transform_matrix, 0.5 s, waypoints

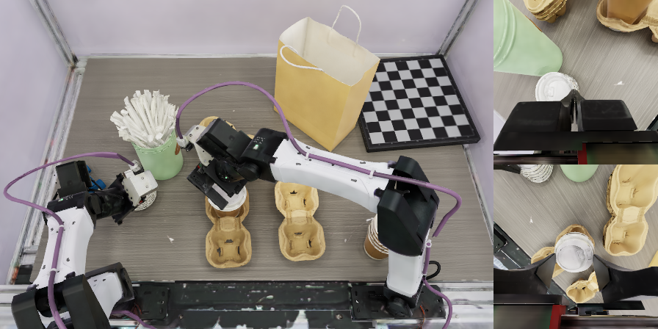R 230 78 132, 30 42 -86, 82 -57 1, 77. L 226 278 74, 52 -57 -63, -84 -49 -24, 2. Camera -176 23 951, 49 0 -87, 0 -100 -1
right matrix: 0.484 0.823 0.298 0.230 0.709 -0.568 0.417 0.078 0.513 0.010 -0.859 0.132; gripper: 0.077
left matrix: 0.172 -0.835 0.522 0.226 -0.654 -0.493 -0.573 0.278 0.737 -0.243 -0.631 0.074; gripper: 0.002

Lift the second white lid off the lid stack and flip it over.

right matrix: 0.484 0.822 0.299 0.232 0.708 -0.569 0.418 0.078 0.514 0.009 -0.858 0.116; gripper: 0.075
left matrix: 0.171 -0.835 0.523 0.226 -0.654 -0.493 -0.573 0.278 0.736 -0.244 -0.631 0.081; gripper: 0.001
